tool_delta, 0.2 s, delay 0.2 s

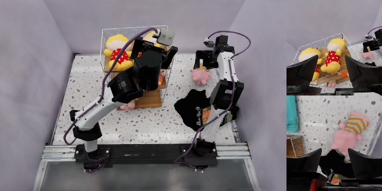R 363 819 645, -20 85 48, 98 17 10, 88. L 26 445 443, 12 2 99, 96 24 -12, 88. Camera 980, -1 88 47, 100 1 0

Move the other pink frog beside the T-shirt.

R519546528493498531501 L500500500500500500501
